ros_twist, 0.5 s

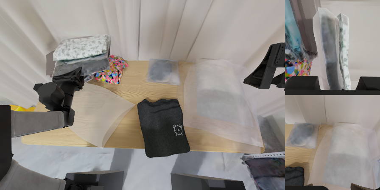R 324 -291 312, 76 1 -65, 2 -100 0, 73. L 478 353 177, 98 18 0, 0 1 100, 18. Camera 98 46 571, 54 2 -84, 4 -100 0

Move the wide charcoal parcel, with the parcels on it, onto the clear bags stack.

right_twist: {linear: {x: -0.006, y: 0.000, z: 0.015}, angular: {x: 0.01, y: 0.02, z: -0.01}}
right_gripper: {position: 0.073}
left_twist: {linear: {x: -0.032, y: -0.273, z: -0.026}, angular: {x: -0.03, y: 0.06, z: -0.80}}
left_gripper: {position: 0.000}
